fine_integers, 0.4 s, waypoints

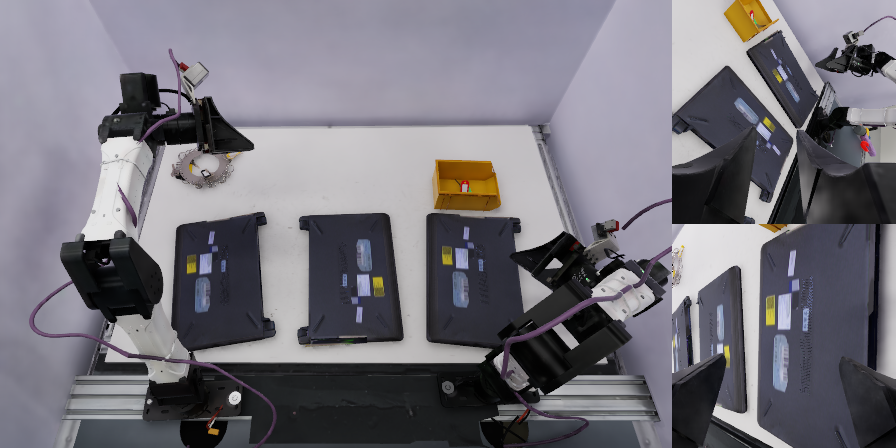R 219 -408 136, 82 35 -45, -9 -69 -72, 94. L 412 162 337, 26 -94 -23, -58 -35 74, 36. Camera -165 -11 950, 53 0 -85, -4 -100 -3
21886,-40784,13635,-21540,5789,-10779,9428,41210,16164,33660,18160,-4039,6954,3579

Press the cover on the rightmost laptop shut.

23510,-37870,11754,-26723,5093,-4838,9449,41206,16162,33661,18163,-4061,6964,3638
